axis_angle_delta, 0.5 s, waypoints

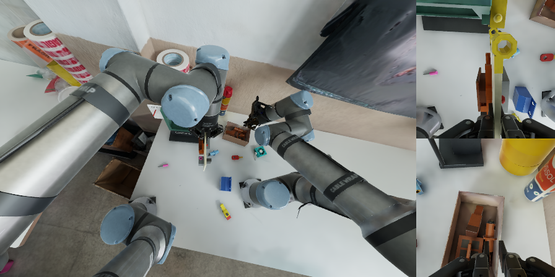R 383 -319 133, 21 34 -92, 94 -34 9, 16. L 254 -46 281, -25 4 -97, -15 -99 0, 8. Camera 69 6 762, 37 -13 -92, -15 -99 7

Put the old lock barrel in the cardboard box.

right position: 0.0 0.0 0.0; gripper: 1.7
left position: -6.3 0.7 -1.8; rotation: 0.13 -0.34 -0.93 26.7; gripper: 0.0
